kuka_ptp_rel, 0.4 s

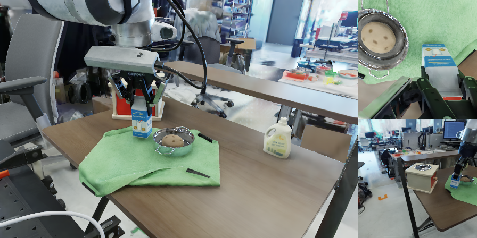R joints -5 28 14 -126 -9 163 -16, 582 115 79, 15 9 -99, -52 85 0, 37. Camera 245 -346 311, 65 64 -41, 71 -70 4

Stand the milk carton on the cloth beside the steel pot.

PTP_REL {A1 0.23, A2 0.56, A3 -0.24, A4 0.30, A5 -0.16, A6 0.28, A7 0.11}
GRIP(0.0)
